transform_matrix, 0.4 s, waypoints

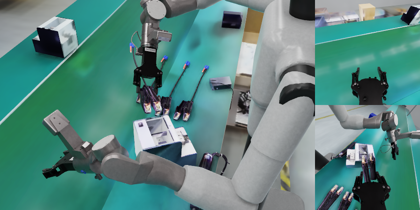R 397 54 206, -16 73 -66, 86 44 26, 50. L 575 338 114, 79 -22 -57, -27 -96 0, 70. Camera 136 787 797, 23 -73 -64, -96 -29 0
right matrix: -0.482 0.861 -0.164 0.397 0.529 0.435 0.729 0.054 0.699 0.264 -0.665 0.206; gripper: 0.050
left matrix: 0.550 -0.271 0.790 0.575 -0.157 -0.963 -0.221 0.338 0.820 -0.003 -0.572 0.114; gripper: 0.070

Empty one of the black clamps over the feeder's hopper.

right matrix: -0.676 0.737 0.000 0.374 0.431 0.395 0.812 0.086 0.598 0.548 -0.584 0.210; gripper: 0.010
